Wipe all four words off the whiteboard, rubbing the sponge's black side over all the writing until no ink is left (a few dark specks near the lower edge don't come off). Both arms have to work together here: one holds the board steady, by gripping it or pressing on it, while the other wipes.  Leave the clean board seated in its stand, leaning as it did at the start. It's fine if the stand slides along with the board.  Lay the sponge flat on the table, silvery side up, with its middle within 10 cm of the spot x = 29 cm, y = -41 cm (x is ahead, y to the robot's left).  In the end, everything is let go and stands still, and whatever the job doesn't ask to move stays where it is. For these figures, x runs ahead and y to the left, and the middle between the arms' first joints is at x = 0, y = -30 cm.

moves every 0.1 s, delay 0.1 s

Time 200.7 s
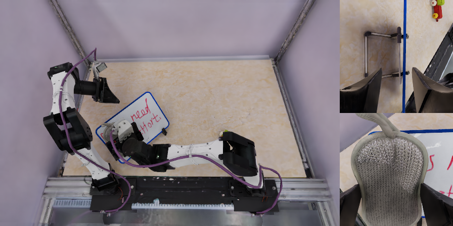C560 R437692334430528566570507571081 L433683377583551524554440441045

R496511507505506493490 L514501494495500494500
R499507507504505495490 L512498493495499494500
R500505508504504496490 L511497493495499494500
R500503508503504497490 L510497492495499494500
R500502508503504498490 L510496491495499494500
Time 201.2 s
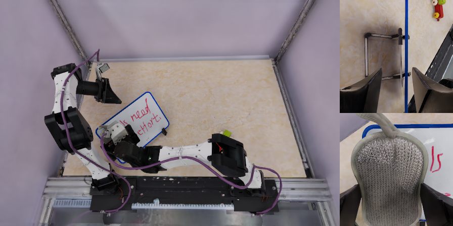C560 R434697335433530568572503569081 L434685377583551523554441440045

R500503509503504498490 L510496491495499494500
R501502509503504498490 L510495492496500494500
R502500509503504498490 L508492494498500495500
R503497509503504499490 L506491496500500496500
R504495509503504499490 L504493497500499497500
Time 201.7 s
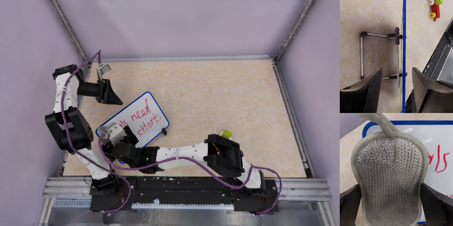C560 R433699335434531568572502569081 L436685376584550522552437443045

R505495509503504499490 L503495498
R505495509503504499490 L501498499
R505496509503504499490
R505496508503503499490 L499502501
R504496506502502500490 L499503501
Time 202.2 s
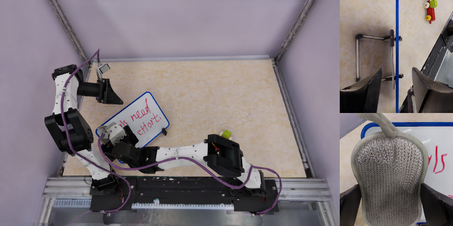C560 R433699336435530570573500568081 L437683375585548523551436443045

R502497504 L499502501
R501497502 L499502501
R500497501 L499502501
R500498500 L499502501
R500498500 L499502501
R500498500 L499502501
L499502501
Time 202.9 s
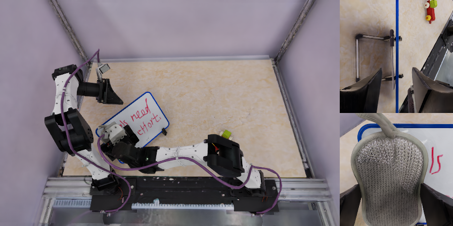C560 R433698337436530571574499568081 L437683375585548523551436443045

L499502501
L499502501
L499502500
L499502500
L499502500
